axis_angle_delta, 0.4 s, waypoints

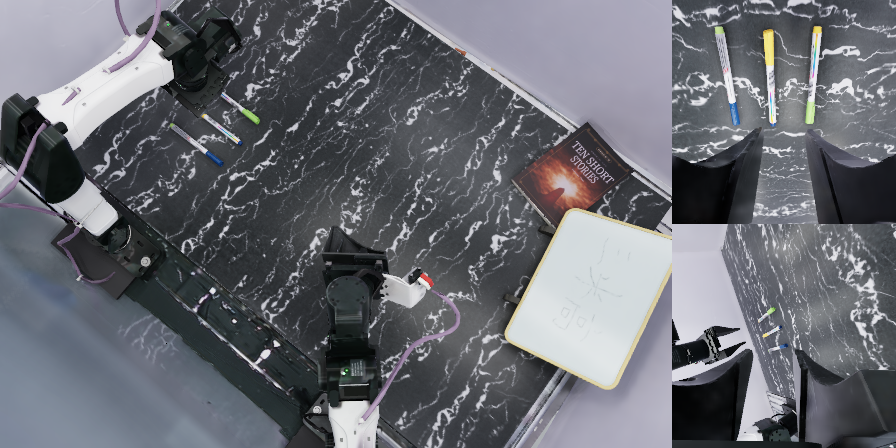R 260 -64 199, 74 41 -54, -33 -47 -82, 39. L 319 317 124, 3 33 -94, 100 4 4, 40. Camera 159 -132 1101, 13 11 -99, 64 -77 0

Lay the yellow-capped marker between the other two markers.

right position: 0.0 0.0 0.0; gripper: 4.0
left position: -1.3 -0.4 1.7; rotation: 0.07 1.00 -0.03 2.0; gripper: 4.0
